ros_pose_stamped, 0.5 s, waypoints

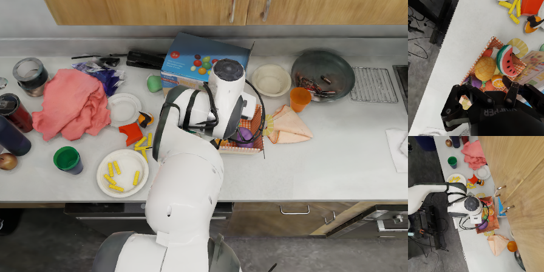R 660 -83 155, 11 3 -99, 82 56 11, 88. Camera 157 -56 1073, 46 2 -89, 4 -100 0
pose: {position: {x: 0.6597, y: -0.0826, z: 0.1547}, orientation: {x: 0.468, y: 0.882, z: 0.038, w: 0.040}}
gripper: {position: 0.0882}

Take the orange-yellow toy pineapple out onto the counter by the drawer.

pose: {position: {x: 0.6700, y: -0.0853, z: 0.1474}, orientation: {x: 0.500, y: 0.865, z: 0.020, w: 0.028}}
